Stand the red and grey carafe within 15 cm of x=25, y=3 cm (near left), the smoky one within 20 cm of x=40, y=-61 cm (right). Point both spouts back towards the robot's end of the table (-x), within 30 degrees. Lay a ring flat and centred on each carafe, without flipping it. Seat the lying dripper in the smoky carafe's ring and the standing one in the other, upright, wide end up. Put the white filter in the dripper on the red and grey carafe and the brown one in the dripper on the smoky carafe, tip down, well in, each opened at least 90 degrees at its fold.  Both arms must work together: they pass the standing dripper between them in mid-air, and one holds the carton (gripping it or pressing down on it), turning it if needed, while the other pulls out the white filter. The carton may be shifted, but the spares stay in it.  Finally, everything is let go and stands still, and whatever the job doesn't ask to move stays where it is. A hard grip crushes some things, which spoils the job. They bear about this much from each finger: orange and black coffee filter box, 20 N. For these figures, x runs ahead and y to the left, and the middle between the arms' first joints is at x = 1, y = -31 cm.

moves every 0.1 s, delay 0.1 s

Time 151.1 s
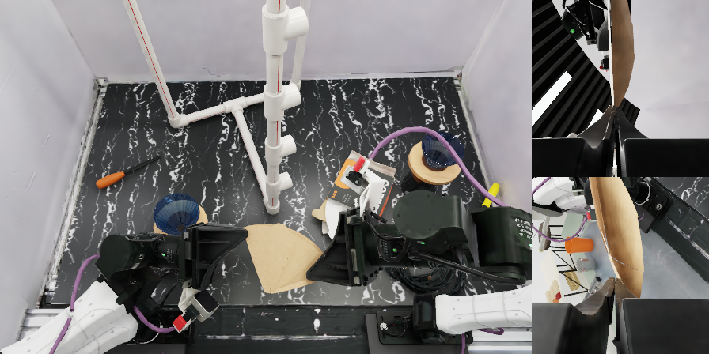C560 R514651296413545519549573548000 L490652306593472477536578551000

R497492496511475523500
R495490492511477521500
R495488489510479518500
R498484487509483513500
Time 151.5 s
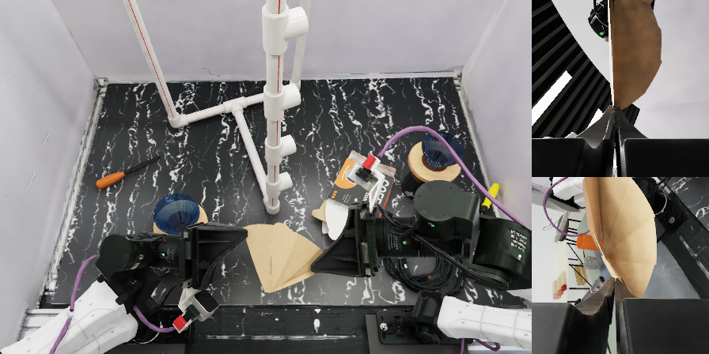C560 R515652298405529510529576558000 L490652306593472477536578551000

R502484489507487509500
R511484493506491506500
R518485494505493505500
R519486499505492507514
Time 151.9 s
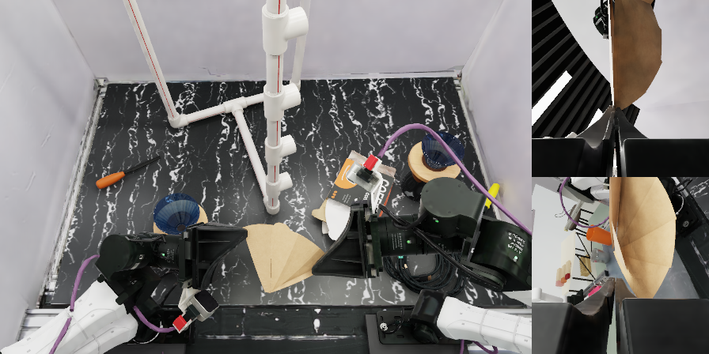C560 R516650297403523505521576562000 L490652306593472477536578551000

R518487502506489508509
R511490498505489506508
R504495497505486506510
R498498496505484506512
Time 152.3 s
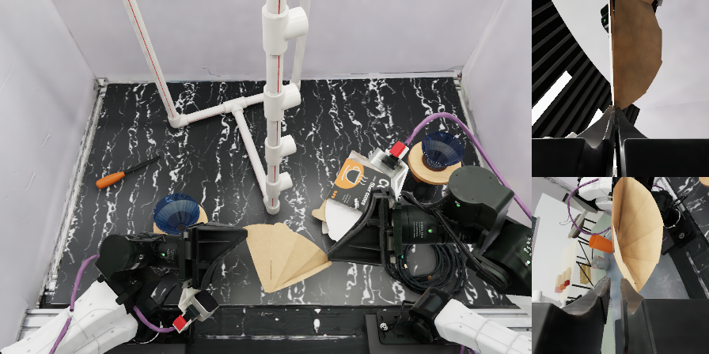C560 R521647301402517506516575564010 L490652306593472477536578551000

R497499502505486507509
R496498506505488507500
R497497504505489507500
R497495503506489507500
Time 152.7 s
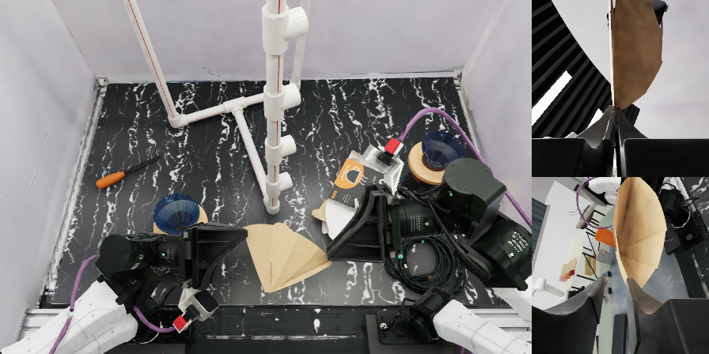C560 R520647302401511497506574567020 L490652306593472477536578551000

R498495504505490507500
R498496503504491506500
R499497501502493504500
R499498498501494502500
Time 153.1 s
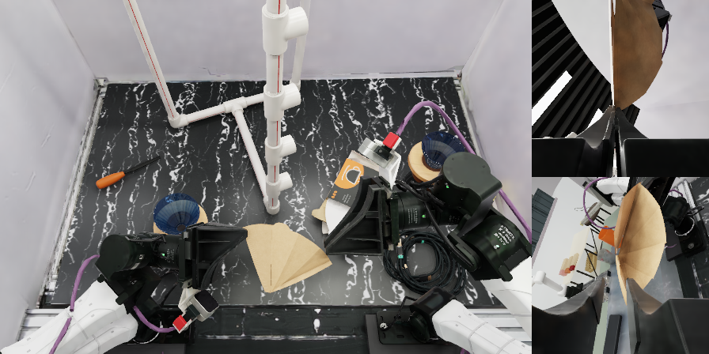C560 R520647304401506492499571570020 L490652306593472477536578551000

R500498498501496501500
R500499499500497500500
hold
hold
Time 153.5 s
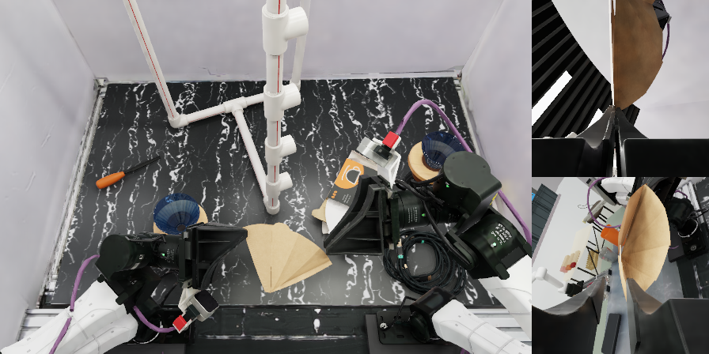C560 R520646304401505489496571571020 L490652306593472477536578551000

hold
hold
R501498499
R501498499
